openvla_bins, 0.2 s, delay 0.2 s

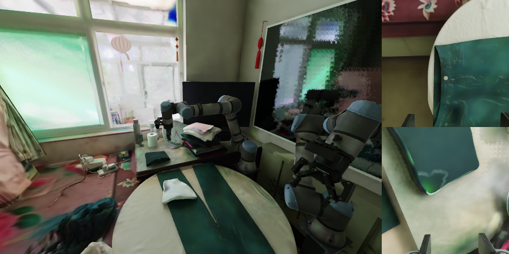R -174 84 1225, -1 75 67, -4 -67 75, 52. L 367 222 476, -45 88 15, -33 -32 89, 88. Camera 792, 0 -94 -35

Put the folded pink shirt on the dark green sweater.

162 101 131 130 156 137 150 128 128 128 128 128 128 255
